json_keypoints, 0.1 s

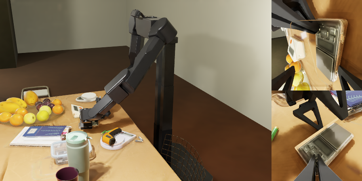R 508 93 28, 65 59 -49, 67 -74 0, 3. L 577 125 49, -12 -81 -57, 9 56 -82, 73. Base. Camera 833 1705 817, -32 -88 -34, -94 34 0
{"right": {"points": [430.7, 22.7, 86.7, 500.4, 102.0, 28.5, 516.2, 84.6, 28.5]}, "left": {"points": [591.6, 222.1, 117.6, 581.4, 150.9, 10.8, 572.8, 98.3, 87.5]}, "base": [0.0, 0.0, 0.000]}

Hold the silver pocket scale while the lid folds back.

{"right": {"points": [428.2, 21.9, 84.6, 496.5, 101.2, 24.7, 512.9, 83.4, 24.7]}, "left": {"points": [589.2, 214.4, 117.4, 579.1, 147.6, 5.1, 571.2, 87.3, 91.3]}, "base": [0.0, 0.0, 0.001]}
